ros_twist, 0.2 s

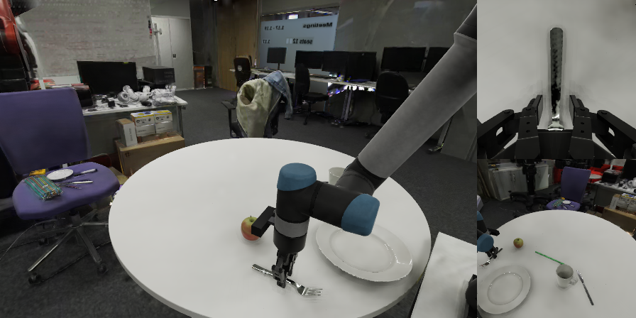R 404 193 26, 0 0 -100, 20 -98 0, 34. Camera 174 611 562, 62 -66 -42, -73 -69 0

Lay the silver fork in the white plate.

twist: {linear: {x: 0.000, y: 0.000, z: 0.000}, angular: {x: 0.00, y: 0.00, z: 0.00}}
gripper: {position: 0.031}
